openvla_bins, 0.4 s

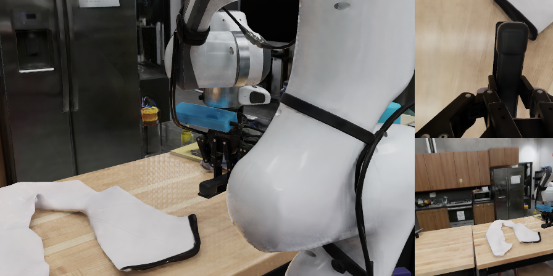R 36 89 990, 0 96 29, -77 -18 62, 32. Camera 488, 0 -95 -31

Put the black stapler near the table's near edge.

178 169 104 129 148 135 0
